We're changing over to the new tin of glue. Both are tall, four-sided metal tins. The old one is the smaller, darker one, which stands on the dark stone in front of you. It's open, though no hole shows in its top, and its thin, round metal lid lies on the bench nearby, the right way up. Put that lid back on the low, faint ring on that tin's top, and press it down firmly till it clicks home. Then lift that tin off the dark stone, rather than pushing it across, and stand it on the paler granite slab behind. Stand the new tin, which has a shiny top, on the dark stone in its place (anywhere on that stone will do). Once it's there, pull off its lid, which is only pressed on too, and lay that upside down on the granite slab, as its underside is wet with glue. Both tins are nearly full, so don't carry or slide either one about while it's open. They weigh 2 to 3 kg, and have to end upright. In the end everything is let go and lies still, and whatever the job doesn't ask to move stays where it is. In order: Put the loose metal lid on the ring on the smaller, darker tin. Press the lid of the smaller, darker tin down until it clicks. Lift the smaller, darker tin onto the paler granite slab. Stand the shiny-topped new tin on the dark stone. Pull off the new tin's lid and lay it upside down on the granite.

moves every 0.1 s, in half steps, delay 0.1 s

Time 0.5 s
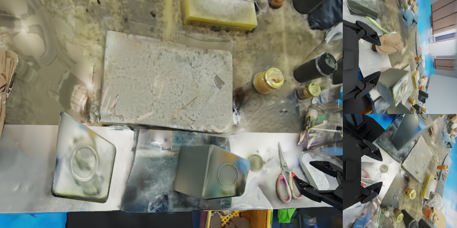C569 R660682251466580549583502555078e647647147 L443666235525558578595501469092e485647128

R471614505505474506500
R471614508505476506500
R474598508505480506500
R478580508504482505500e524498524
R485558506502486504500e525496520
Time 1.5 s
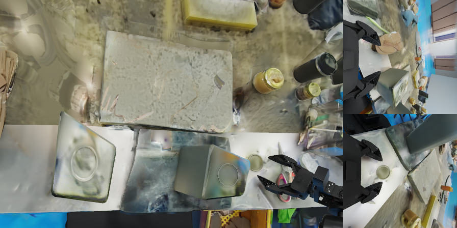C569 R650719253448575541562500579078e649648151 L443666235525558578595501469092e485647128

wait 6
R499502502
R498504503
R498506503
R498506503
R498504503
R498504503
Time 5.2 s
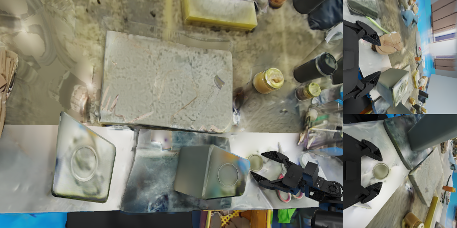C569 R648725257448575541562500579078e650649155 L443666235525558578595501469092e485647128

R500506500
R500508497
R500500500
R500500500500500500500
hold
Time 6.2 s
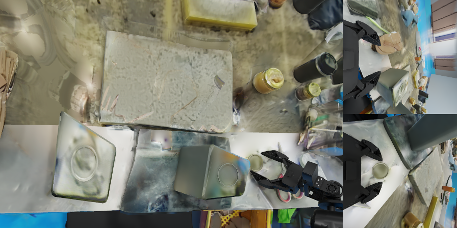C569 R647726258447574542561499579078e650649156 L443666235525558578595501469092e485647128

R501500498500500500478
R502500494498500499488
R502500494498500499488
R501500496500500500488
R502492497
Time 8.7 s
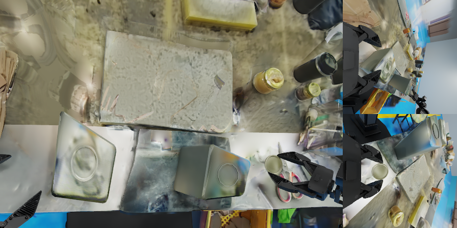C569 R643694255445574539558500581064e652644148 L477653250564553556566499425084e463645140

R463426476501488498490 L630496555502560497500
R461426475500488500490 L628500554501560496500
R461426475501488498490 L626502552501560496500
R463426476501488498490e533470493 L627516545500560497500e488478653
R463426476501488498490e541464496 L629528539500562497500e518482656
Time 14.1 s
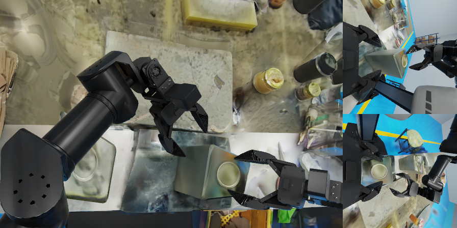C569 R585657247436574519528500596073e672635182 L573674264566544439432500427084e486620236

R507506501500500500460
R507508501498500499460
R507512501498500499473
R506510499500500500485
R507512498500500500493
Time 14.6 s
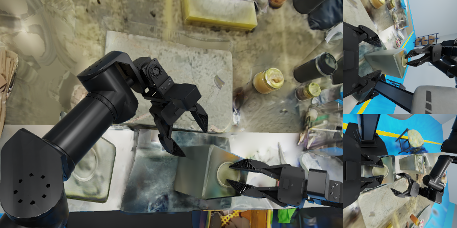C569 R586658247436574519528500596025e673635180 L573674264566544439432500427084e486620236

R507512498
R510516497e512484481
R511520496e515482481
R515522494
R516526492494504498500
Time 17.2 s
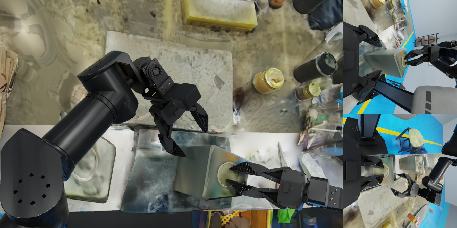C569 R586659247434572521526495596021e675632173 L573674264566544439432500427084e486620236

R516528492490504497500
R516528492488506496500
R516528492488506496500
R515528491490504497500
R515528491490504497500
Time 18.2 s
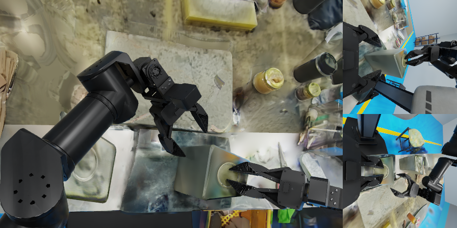C569 R586659247434572521526495596021e675632172 L573674264566544439432500427084e486620236

R513528493490506497500
R515528491490506497500
R508506496490506497540
R500486503490504497540
R519476482499510512540 L504500495
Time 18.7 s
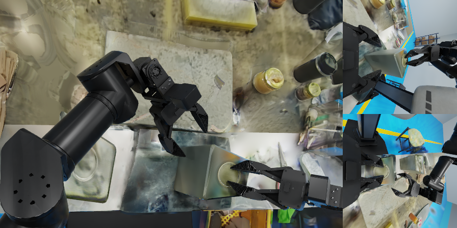C569 R587659247435573521528497596029e675632174 L573674264566544439432500427084e486620236

R542466469512518524536 L509500492
R553496448513532533524 L510502490
R548514451515538539514 L510500490
R542548449509536537505e351424291 L509500489
R540570458506532532500e389420369 L507500491
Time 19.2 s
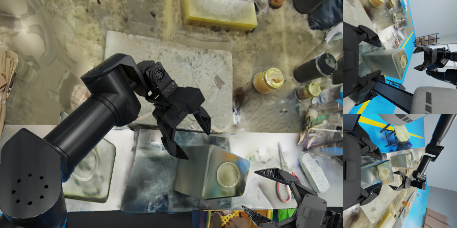C569 R592652240424553539543495590082e654633132 L575674263566544439432500427084e486620236

R520596470498518519500 L509500492
R504608488494506505500 L510500490
R477572510e533510523 L507500491
R459542524e545512530 L505500494
R457520520 L505500496
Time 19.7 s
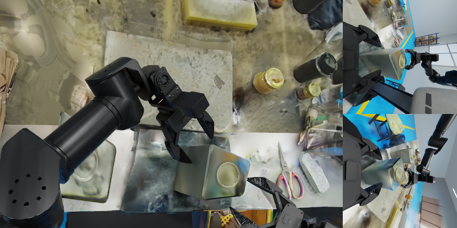C569 R596672236425541552557499582083e643625119 L578674260566544439432500427084e485620236

R467510517 L505500496
R481502511
R492498504e509498505
Re510494503
hold
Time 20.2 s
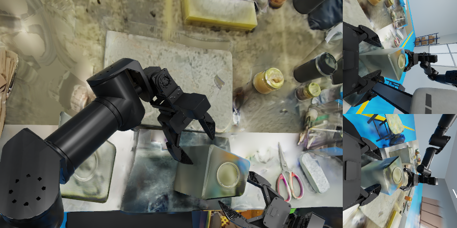C569 R589675240424541551556500583083e647628123 L578675259566544439432500427084e485620236

hold
hold
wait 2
R501500498500500500461 L500500500500502500461
R499500502500500500461 L502500497500502500461
R499500502500500500468 L502500497500500500468
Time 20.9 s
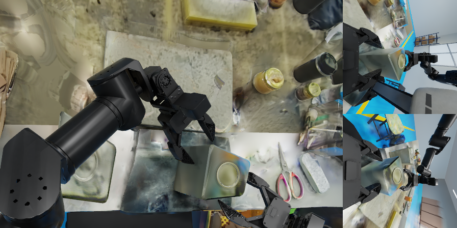C569 R589674240424541551555500583068e647628123 L579675259565544439431500427068e485620236

R500500503500502500486 L498500499500500500486
R500500503500500500492 L504500495498500499494
R500500503500500500492 L504500495498500499495
R499500504500500500492 L504500495498500499495
R497498508 L509498489498502499505
R497494508 L510496487
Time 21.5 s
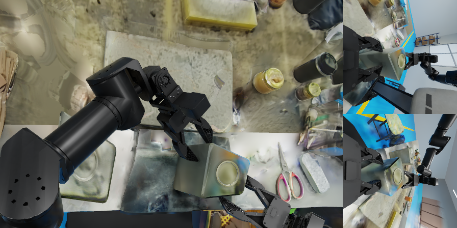C569 R589675240424541550555500583053e647627123 L578675260566545439432500427050e484619236

R498488506 L508490486
R498482503 L509484485
R496470505e516488499 L509472485
R495458509e519488502 L511462486
R494442511506500502494 L513450487499504494500
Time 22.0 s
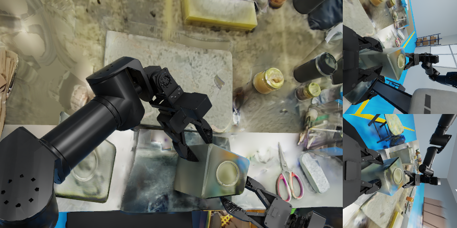C569 R590674239425543550556502583050e649626123 L578673260565546440433499426050e483618236

R491432511509500502500 L514440485499504494500
R490446510509498502500 L515454484499504494500
R488464509508498503500 L519464482499506492500
R489478507505500504507 L519470479498506493500
R491478508506500502500 L519474482498506493500
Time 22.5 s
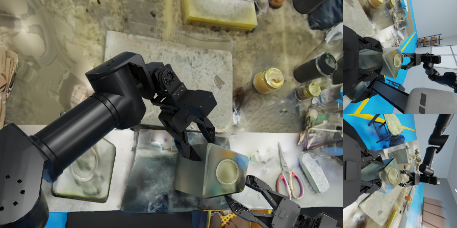C569 R590667240425543550556501583048e650625123 L577669260565547441433498425049e480615237

R491478508506500502500 L519474482497506490500
R491478508506498502500 L517476481497506490500
R491478508506498502500 L517476481499506492500
R491478508506500502500 L519476482498506493500
R490478510506500502500 L518476483498506493500
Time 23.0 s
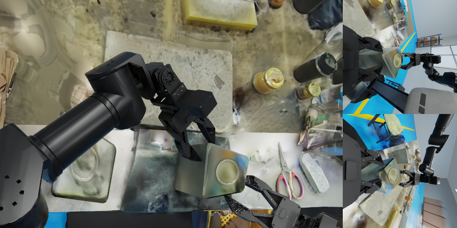C569 R590667240425543550556502583048e650625123 L577668260565547441433498425049e479615237

R490478510506500502500 L519476482498506493500
R490478510508498503500 L517478481499506492500
R491478508508498503500 L517478481499506492500
R491478508506498502500 L519478482499506492500
R489478507506500502500 L517478481498506493500
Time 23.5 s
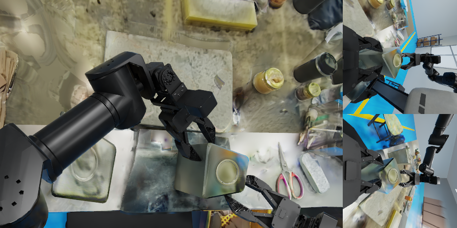C569 R590667240425543550556502583048e650625123 L577668260565547441434498425049e479615237

R489478507506500502500 L517478481498506493500
R490478510506498502500 L517478481498506493500
R490478510506498502500 L518478483498506493500
R483478519506496502500 L509478492498502493500
R474478530506492502500 L499478502499498494500
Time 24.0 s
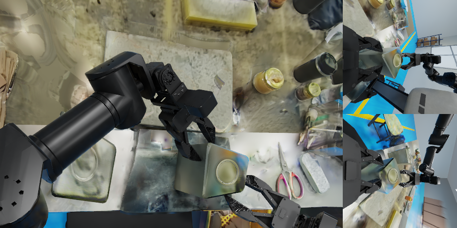C569 R590667240425544550556502583048e651626125 L577668260565547441434498425049e479615236

R460478548506486499500 L483478515501492496500
R453478560504482498500 L475478526502490497500
R442478574504478498500 L461480541504484498500
R435478587504474495500 L452482549504480501500
R500500500500500500500 L500500500500500500500
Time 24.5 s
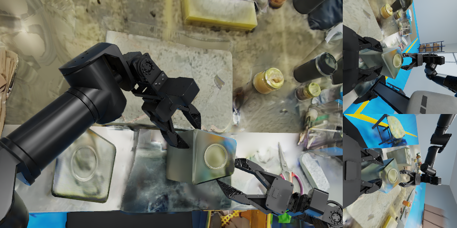C569 R583667250421546541547501588048e659635140 L568667269570550450443499418049e473612235

R500500500500500500500 L500500500500500500500
R496504505 L509500492
L496498502
R502500497e498498496
hold
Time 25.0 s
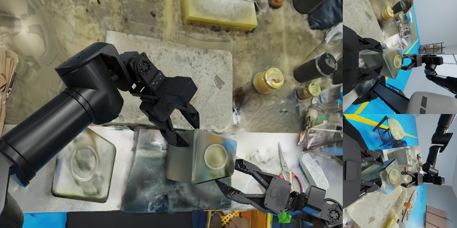C569 R583668249421546540546503589045e659635141 L567667270571551451444499417046e471612235

hold
hold
R503498500500500500532 L499500502500500500532
R504498498500500500532 L499500502500500500532
R497510500505504504524 L500512500496508495524
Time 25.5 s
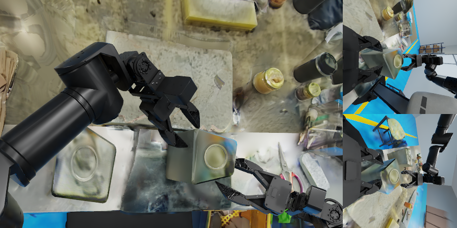C569 R584668249421547540547503588061e659635140 L567667270571551451444499417061e472613235

R492520501508506506509 L504522498495514491509
R490534500504506505500 L508534499493512492500
R489532504504506505500 L510532497496510492500
R489524507 L508524496498504496500
R492518507 L508516493
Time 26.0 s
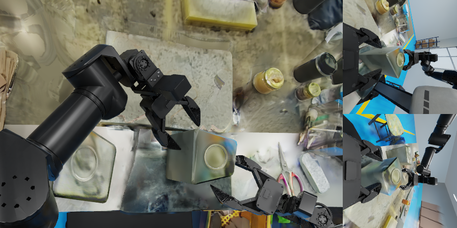C569 R582672250421541546550500586077e655636137 L568672269569544442436500424077e483618236

R497504508 L502508497
L500506497
L500504500
hold
hold
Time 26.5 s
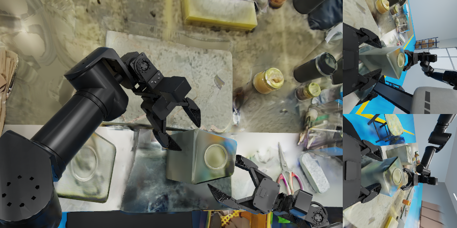C569 R581674250421541546551500586077e654637138 L569674268569544442436500423077e484619236

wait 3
R498500503500500500494 L500500500500500500494
R495500506500500500494 L500500503500500500494
R496500505500500500489 L502500501500500500489
R499500502500500500489 L503500500500500500489
R500500500498500499489 L503498500500500500489
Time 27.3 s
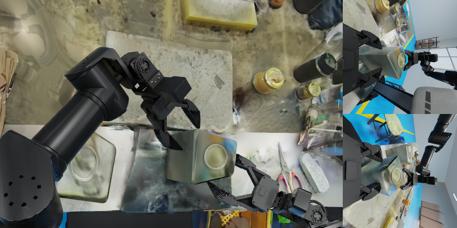C569 R580673251421540546551500586069e654637139 L569674269569544442436500423069e484619236

R500500500498500499489 L503500500500500500489
R498494503503500500489 L502500497500500500489
R498494503502500501489 L504500495500500500489
R499494502500500500489 L504500495500500500489
R499494502500500500494 L504500495500502500494
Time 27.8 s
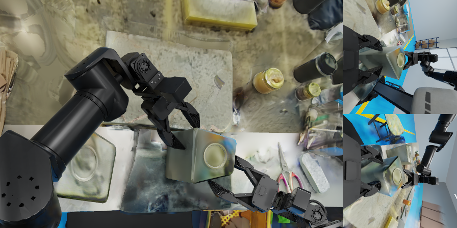C569 R581674251421541546551500586059e655637139 L569674269569544443436500423057e484619236

R498494503502500501494 L504500495498502499494
R498494503502500501494 L505500494498502499494
R498494503502500501504 L505500494498502499504
R498494503 L505500494
R498494503 L505500494
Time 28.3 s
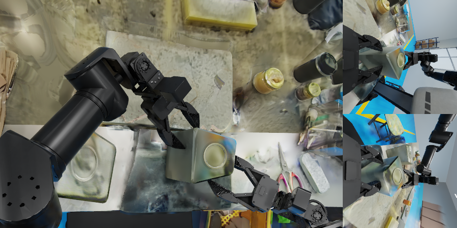C569 R581674251421542546551500586059e655637139 L569674269569544443436500423056e484619236

R498494503 L505500494
R498494503 L505500494
R496490505 L507498491
R495486506 L512496484
R491482508 L516492482
R490478510 L520490477
R488474509 L523486477
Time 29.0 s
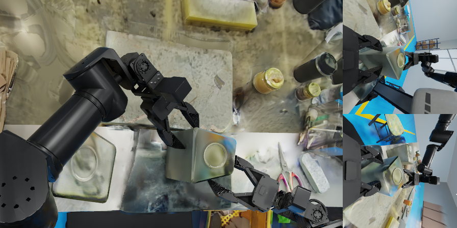C569 R581674251422543545551501586059e655638139 L569674269569545444437499422056e482619236

R487468510 L524480478500506497500
R487464510505498504500 L526476480499506494500
R485460509508498503500 L527472481498506493500
R485452509509498505500 L526464482498508493500
R485446509509498505500 L525458481499508492500
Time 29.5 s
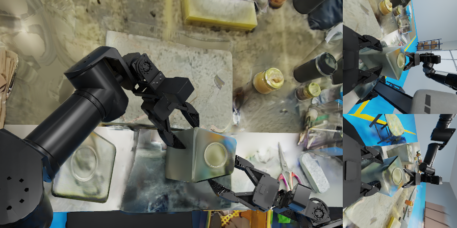C569 R581673251422545545551503586059e655638141 L569673269569547445438498421056e480617236

R484436508509498505500 L525448481499506492500
R484430508509498505500 L525442481499506492500
R484440511511498506500 L525452484500506490500
R485456509511498506500 L525468481499506492500
R485464506509498505500 L523476480497506490500
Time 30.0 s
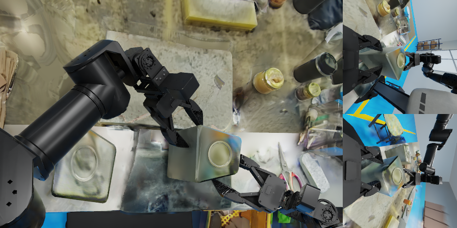C569 R581668252423545545551502586059e656638141 L569668269569547445438498421056e478614236

R485466506509498505500 L525476481497508490500
R485466506509498505500 L525476481499508492500
R485466506509498505500 L525478481499506492500
R485466506508498506500 L525478481499506492500
R485468506508498506500 L523478480498506493500
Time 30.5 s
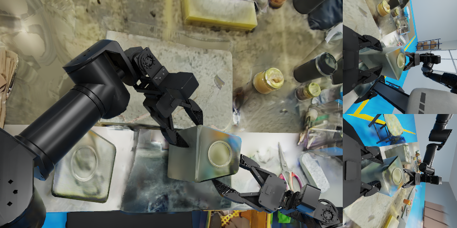C569 R581667252423545545551502586059e656638141 L569667269569547445438498421056e478615236

R485468506509498505500 L523478480498506493500
R485468506509498505500 L525478481499506492500
R485468506508498503500 L525478481499508492500
R485468506508498503500 L526478480499508492500
R485468506509498505500 L525478481499506492500
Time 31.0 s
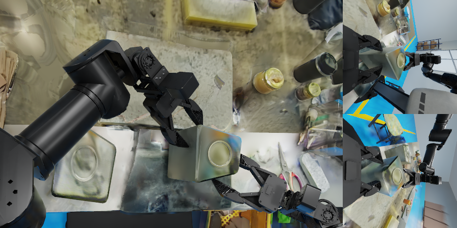C569 R581667252423545545551502586058e656638141 L569667269569547445438498421056e478614236

R485468506508498506500 L523478480499506492500
R485468506508498506500 L524478478499506492500
R485468506509498505500 L524478478499506492500
R485470506509498505500 L526478480498508493500
R486470505509498505500 L526478480498508493500
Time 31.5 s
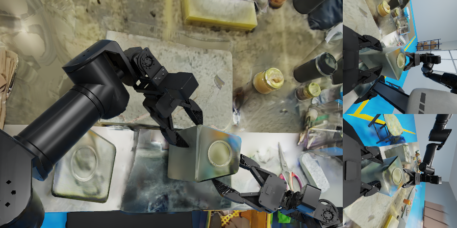C569 R581667252423545545551502586058e656638141 L569667269569547445438498421056e478614236

R486468505508498506500 L526478480499508492500
R485468506506498505500 L526478480499506492500
R485470506506496505500 L526478480499506492500
R485468506509496505500 L524478478499506492500
R485468506509498505500 L524478478498508493500
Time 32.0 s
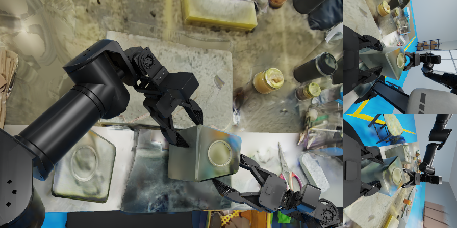C569 R581667252423545545551502586058e656638141 L569667270569547445438498421056e478614236

R486468505509498505500 L524478478498508493500
R486468505509498505500 L524478478499508492500
R485468506509498505500 L524478478499508492500
R485470506508498503500 L524478478499508492500
R485470506508498503500 L523478480499506492500
R481470515508494503500 L517478488498504493500
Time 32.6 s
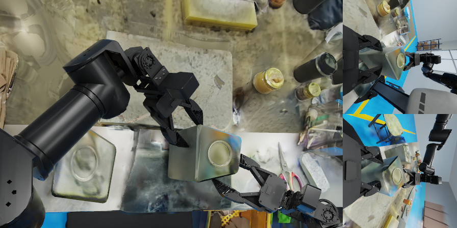C569 R581667252423545545551502586058e656639142 L569667269569547445438498421056e478614236

R473470525508490503500 L510478497499500494500
R464468540506486502500 L497478510501496496500
R456468550504484501500 L491476518502492497500
R448468564506478499500 L480474532506488499500
R442468574507474498500 L474474540506484499500
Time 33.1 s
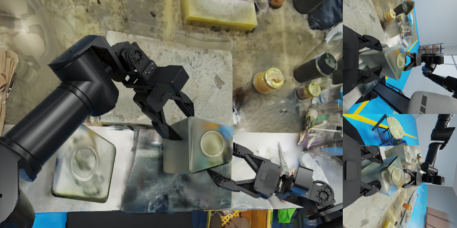C569 R577668258421547538545503589058e659643155 L564668274571549450444497417056e475613236

R437466578507472498500 L471472544504482501500
R436466577505472496500 L473472545504482501500
R436466577505472496500 L476472544504484501500
R434466575505472496500 L477472546504484501500e485496493
R431466576507474498500 L479470547504484501500e486496495
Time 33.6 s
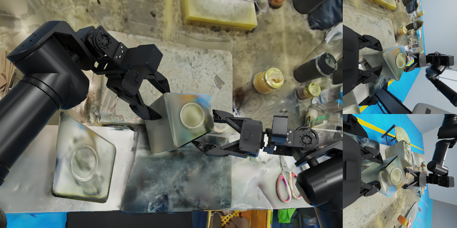C569 R566668275418553519525504597058e660645192 L549668289575557468463497407056e466609233

R428464576507472498500 L479468550506482499500
R427466575507472498500 L482468549506482499500
R425464574507472498500e424466608 L484466551504484501500
R428464563506474499500 L492466547503486500500
R432464556506478499500 L498466542504488498500
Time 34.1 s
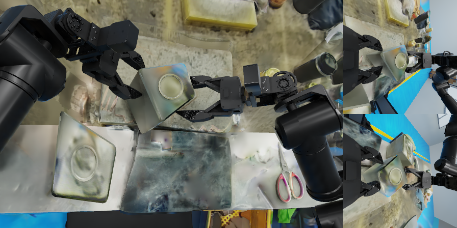C569 R554668294420560501504503600058e647638221 L535668304574565486484497401056e462606232

R439468543506482502500 L508472532505494496500
R443470534506484502500 L515474527504498495500
R452474523505488504500 L524478518504502495500
R455474516504492505500 L530478513502504494500
R462478503505494506500 L538482504503506492500
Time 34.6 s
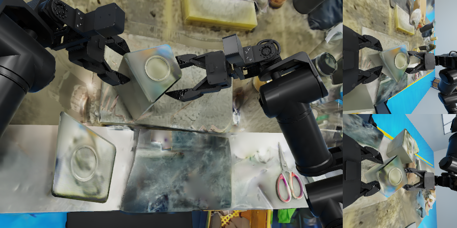C569 R546669306424564493493503600058e634631235 L526669313572570495496497400057e464605233

R467480497505494506500 L542484497505508491500e515514504
R468482493504494508500 L545486494503508490500
R469484491504494508500 L546486493501508488500
R471484492504494508500 L543484493502508491500
R471488492504494508500 L541488493502508491500
